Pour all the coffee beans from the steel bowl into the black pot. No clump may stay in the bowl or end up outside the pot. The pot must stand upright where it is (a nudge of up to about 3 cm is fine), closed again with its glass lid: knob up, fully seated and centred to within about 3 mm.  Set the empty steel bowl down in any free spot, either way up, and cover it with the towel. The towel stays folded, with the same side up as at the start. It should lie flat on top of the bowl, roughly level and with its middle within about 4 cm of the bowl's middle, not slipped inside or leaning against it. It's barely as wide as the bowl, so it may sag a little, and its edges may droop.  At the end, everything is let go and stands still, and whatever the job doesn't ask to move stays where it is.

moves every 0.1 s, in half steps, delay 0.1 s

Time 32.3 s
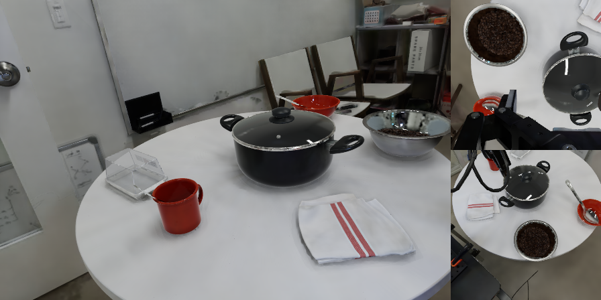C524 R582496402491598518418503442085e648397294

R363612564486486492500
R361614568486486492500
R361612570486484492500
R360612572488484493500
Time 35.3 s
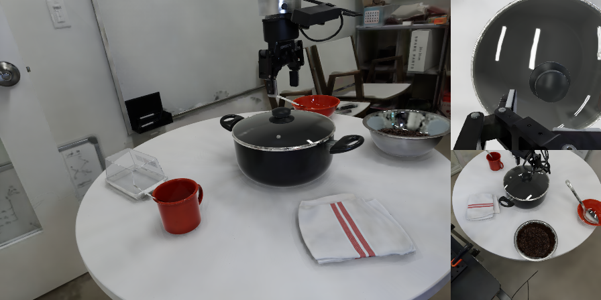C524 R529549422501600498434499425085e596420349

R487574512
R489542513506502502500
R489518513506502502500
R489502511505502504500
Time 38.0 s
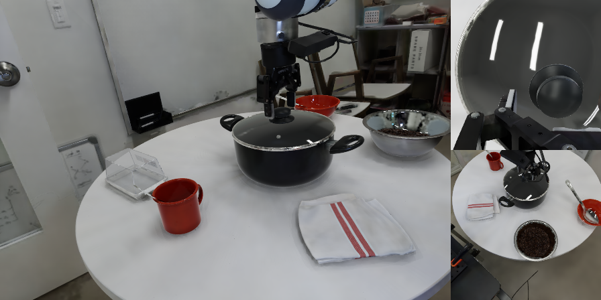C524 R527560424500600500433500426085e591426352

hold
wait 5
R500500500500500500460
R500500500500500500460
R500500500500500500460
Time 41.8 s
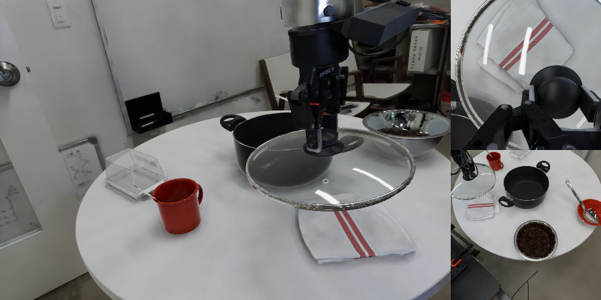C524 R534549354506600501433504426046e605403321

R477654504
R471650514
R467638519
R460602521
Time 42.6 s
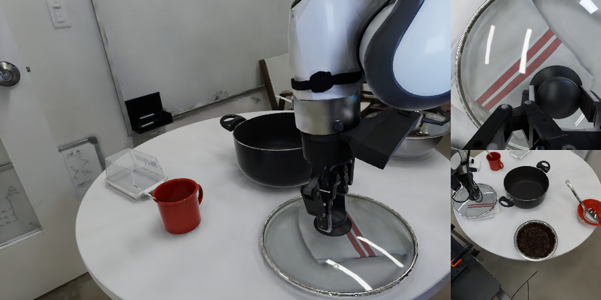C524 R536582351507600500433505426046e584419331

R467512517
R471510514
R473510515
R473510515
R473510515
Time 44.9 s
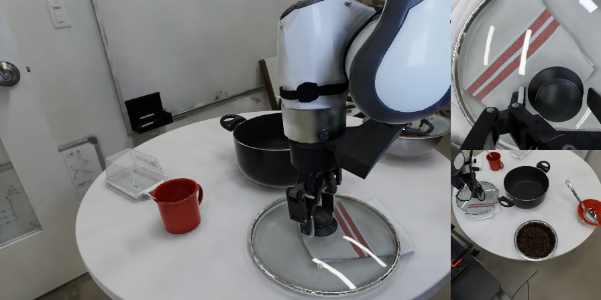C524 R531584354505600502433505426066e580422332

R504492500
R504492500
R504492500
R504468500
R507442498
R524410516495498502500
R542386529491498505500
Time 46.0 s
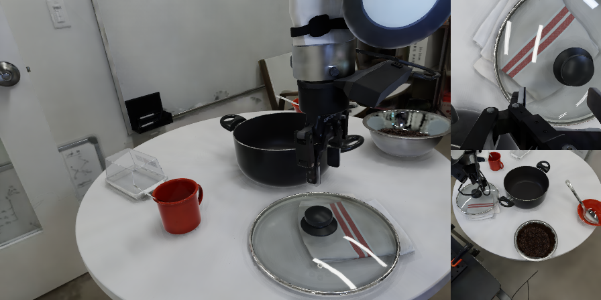C524 R538565365501600497433498426066e598410333

R625430609480488518500
R619444607480488518500
R614464609481488521500
R609478612481488521500
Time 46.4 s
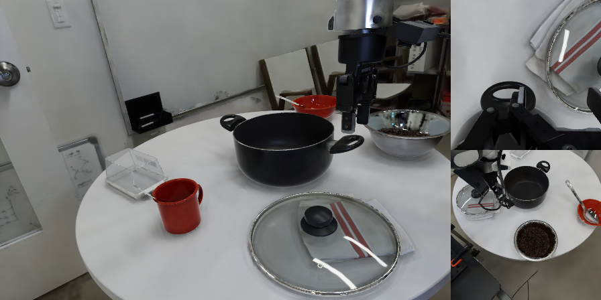C524 R558555384494599487436486425066e614404335

R601496619480488522500
R597510626479490522500
R594528634479490522500
R591542639479492522500
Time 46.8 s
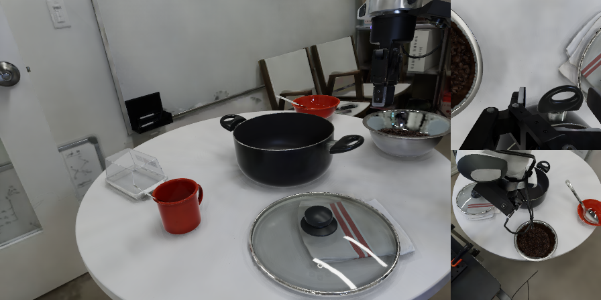C524 R577551401488597478440475424066e622404341

R590552643478492524500
R591558645478492524500
R592558648478492524500
R593560651480492524500
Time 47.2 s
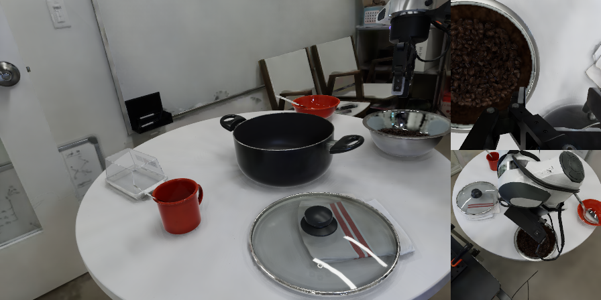C524 R594555419481593468444463426066e627412355

R593560651480492522500
R595560651480490522500
R591560645481490521500
R588562642483490521500
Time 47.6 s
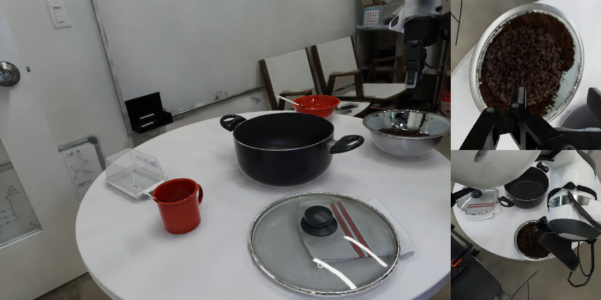C524 R610558438475588458449452429066e634427370

R568558621486492518500
R551556600492494516500
R527548569495494513500
R510538547498494510500
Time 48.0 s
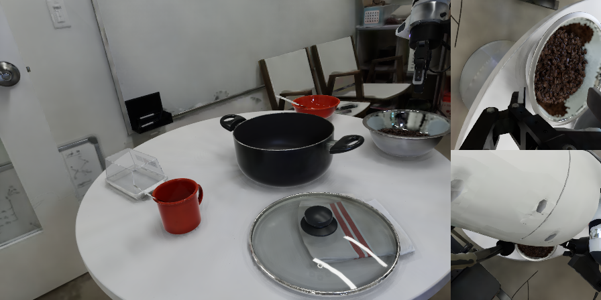C524 R621562452472583451453444432066e640445380

R499530530501496509500
R496524520501496509500
R496520516501496509500
R497520512501496509500
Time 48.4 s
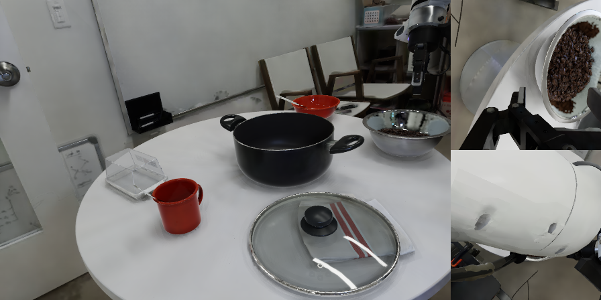C524 R622564455471582450454443432066e640452383

R496520509503498508500
R497516507502500507500
R496508505
R498500506
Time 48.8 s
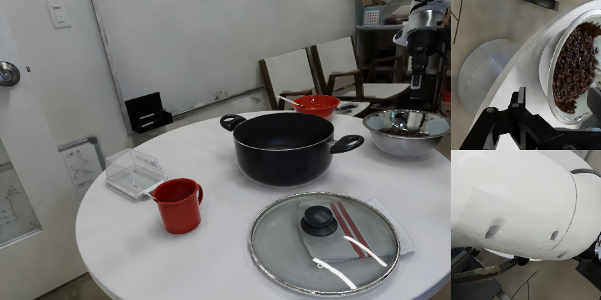C524 R622567456471581450457442431066e641455384

R499496504
R497494501
R496494499
R497496497
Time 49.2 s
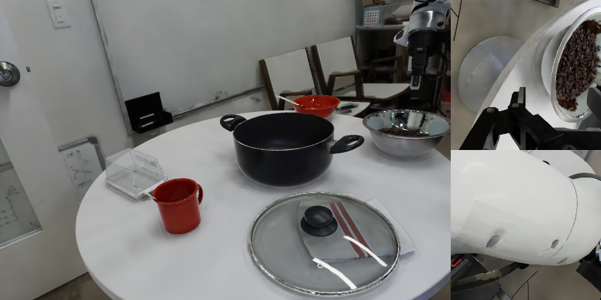C524 R622567457469581450457442431066e641456384

R498498495
R500498496
R500498496
R500498496
R500498496
R500498496
R500498496
R500498496
R500498496
R500498496
R500498496
R501498498
R501496498
hold
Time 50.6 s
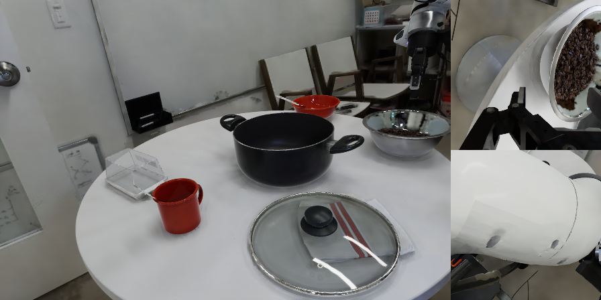C524 R622567457468581450457441432066e641456384

hold
hold
hold
hold
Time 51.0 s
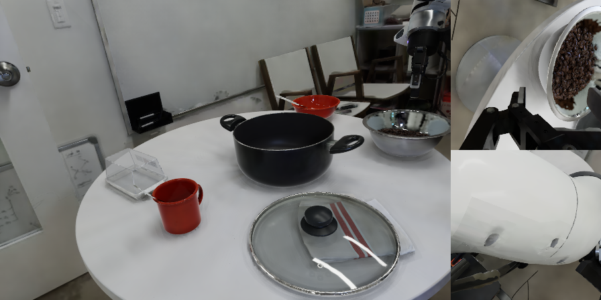C524 R622566456469581450457441432066e641455384

hold
R491524490501500498484
R482546476501500498484
R471568465503500499487
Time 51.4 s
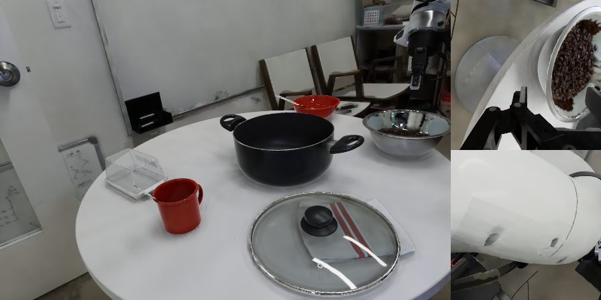C524 R621567455469581450457441432058e641455384

R466582456
R472572463
R478556470
R488532487
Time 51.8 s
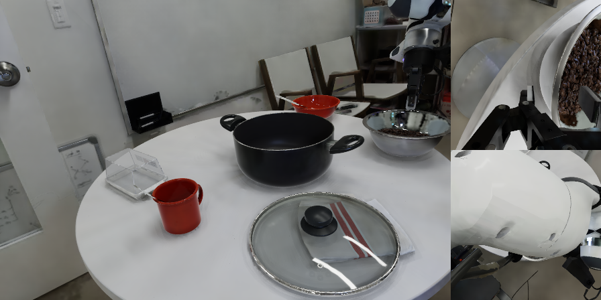C524 R617578449469580449456441432050e639455384

R494516500
R497506507
R498502510
R498500510
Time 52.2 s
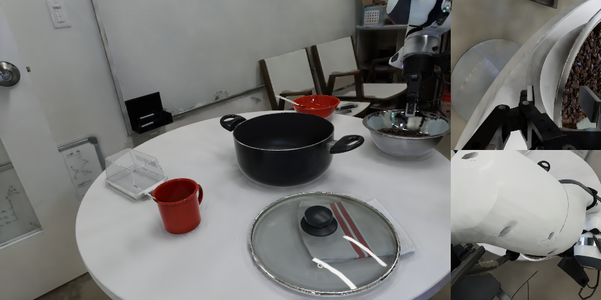C524 R616581447470580449456441433050e639455384

R498502510
R497502507
R499502504
hold
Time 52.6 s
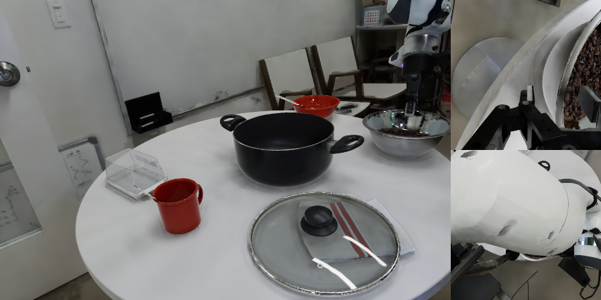C524 R616581448469581450457442431050e639455384

hold
hold
hold
hold
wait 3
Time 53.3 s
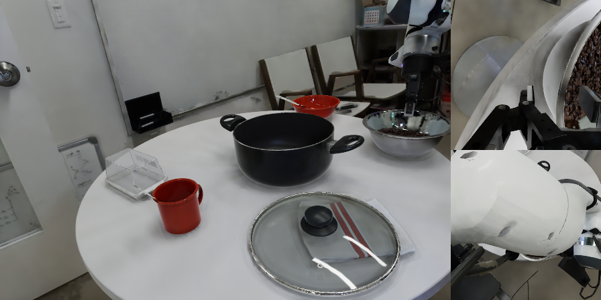C524 R616581448469581451457442431050e639455384

hold
hold
hold
R500500500500500500460
R500500500500500500460
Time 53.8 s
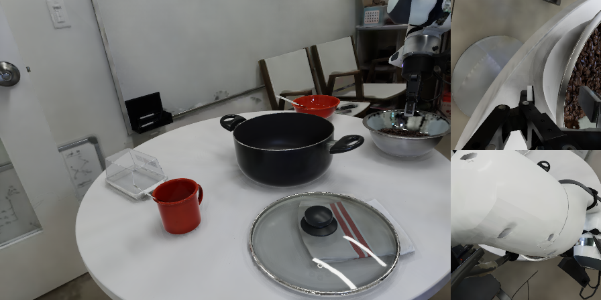C524 R616581448469581451457442431048e639455384

R500500500500500500460
R500500500500500500463
R500500500500500500472
R500500500500500500481
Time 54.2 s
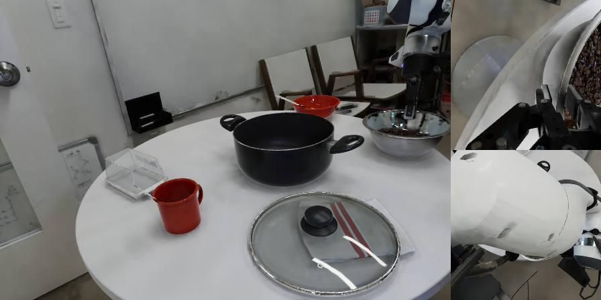C524 R616581448469581451457442431016e639455384

R500500500500500500487
R500500500500500500487
R500500500500500500487
hold
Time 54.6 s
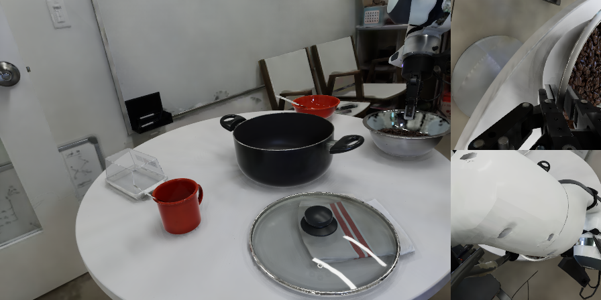C524 R616581448469581451457442431013e639454384

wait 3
R500480500
R500460500
R494436504501502498490
R487416506501506498490
R463394513504514495490
R439382519505524493490
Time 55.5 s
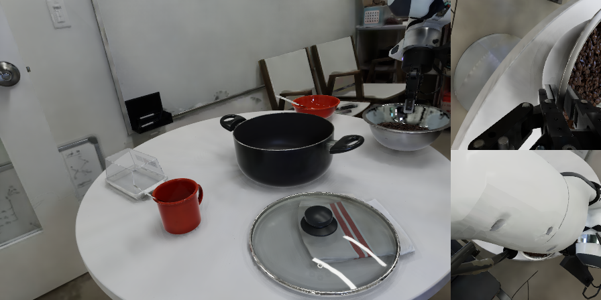C524 R615575450469582453456443430013e639450382

R417376525506532490490
R405376527509534488490
R403380528510536487490
R403382528508538484490
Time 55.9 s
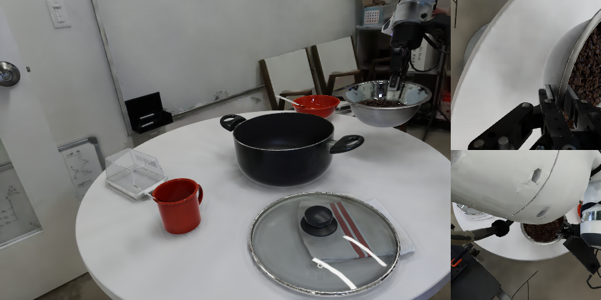C524 R604559456466586462445449434013e636440378

R409386529508538484490
R412388532508538486490
R430408526507532488490
R446426522504528491490
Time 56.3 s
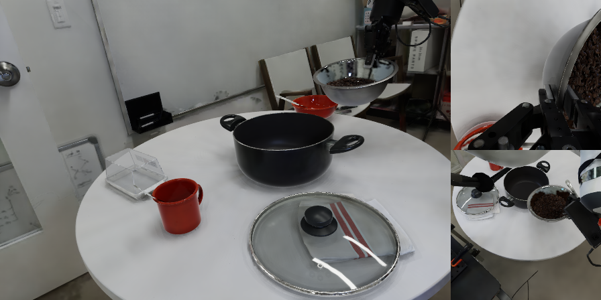C524 R590543461466590473431457441013e630430372

R470454512500520494490
R489474506500514496490
R499488504499510497490
R500492504499506497490
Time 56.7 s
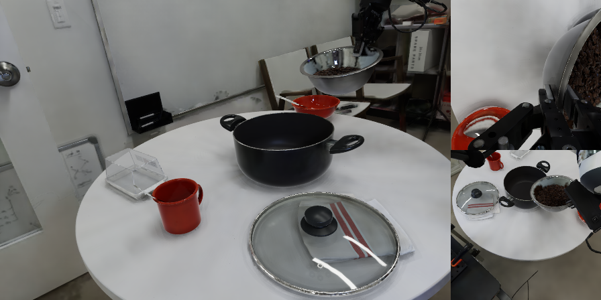C524 R585537463467591477426460446013e628427370

R499488504499506497490
R496486505
R493486506
R494488504
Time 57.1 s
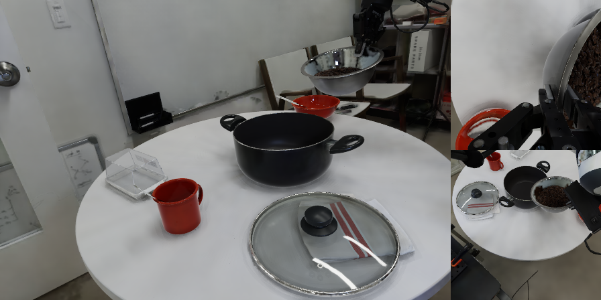C524 R586537463467592477425460448013e627427370

R495492502
R499496502
hold
hold
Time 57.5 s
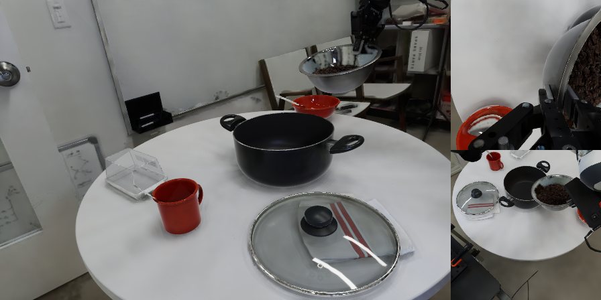C524 R585536463468592478424461448013e627426369

hold
hold
hold
hold
R484492492505498493490
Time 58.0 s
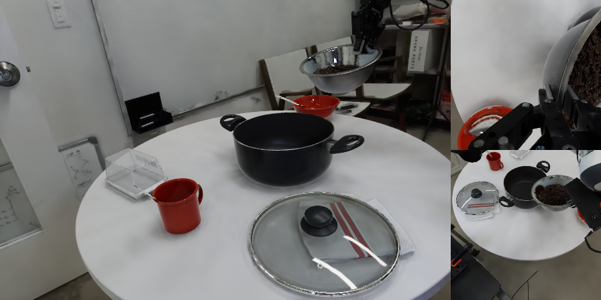C524 R585536463468592478424461449013e626426369

R472484483510498485490
R450468468521500468490
R435454453534500453490
R426448437542500443490
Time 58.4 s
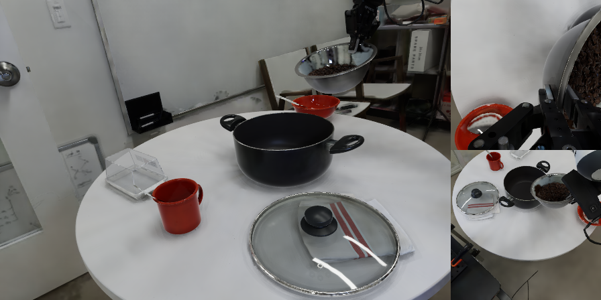C524 R581534462475595481421469447013e623424366

R425444428545498440490
R434450427544498442490
R445458433545498445490
R452468442543498450490
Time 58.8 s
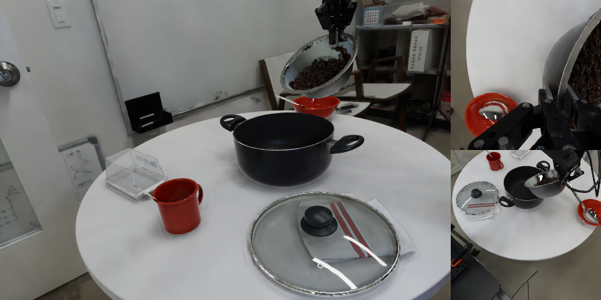C524 R567526453506600499417504444013e612415354

R451472449542498452490
R451476455538496457490
R455476456534496457490
R458476460531496459490
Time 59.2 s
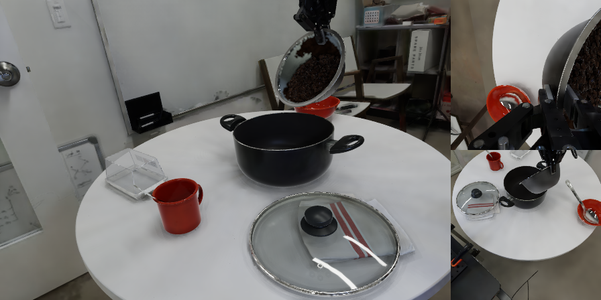C524 R557522445530594518422535448013e604412345

R457478466531496459490
R453480473531494459490
R448484480531494459490
R440488483529494458490
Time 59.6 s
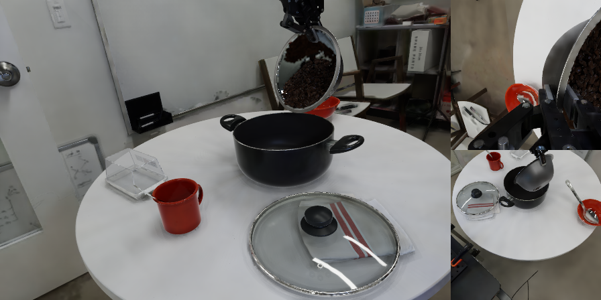C524 R551518437548583530431556455013e597413340

R435492485529494458490
R432494486530494456490
R430496486532494457490
R427500484533494455490
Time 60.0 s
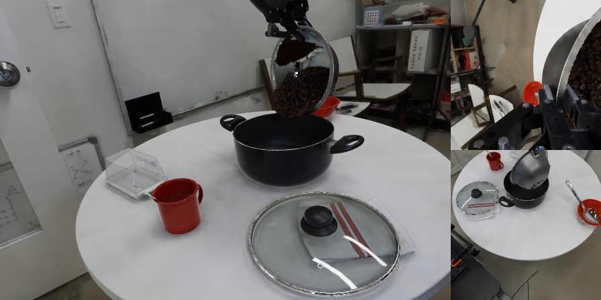C524 R544516431563567539444574463013e587419337

R423502483534494453490
R419508481534494451490
R417514480534494451490
R426518486530494456490
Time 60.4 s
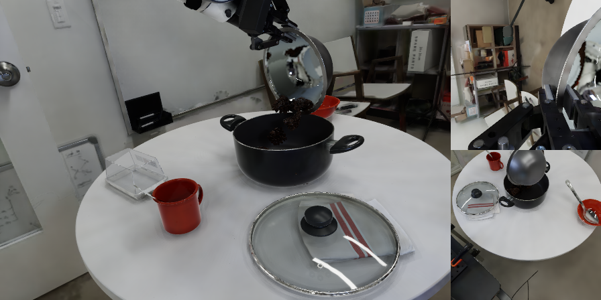C524 R535514424575545548462589475013e575430334

R434522493526494461490
R453520505519494473490
R468516515511494483490
R481510521506494490490
